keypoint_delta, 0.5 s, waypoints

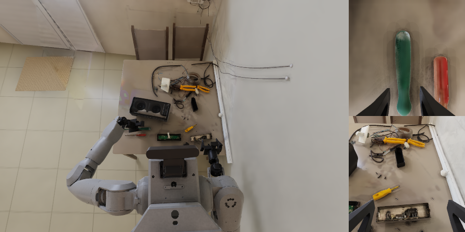R 251 1167 231, -3 40 92, 100 0 4, 89. L -257 1375 370, 47 88 1, 1 0 -100, 35. Camera 1413, 1 95 33, 100 -1 0

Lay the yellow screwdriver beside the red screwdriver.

R500500500500500500500500500 L552463497464511478500505481
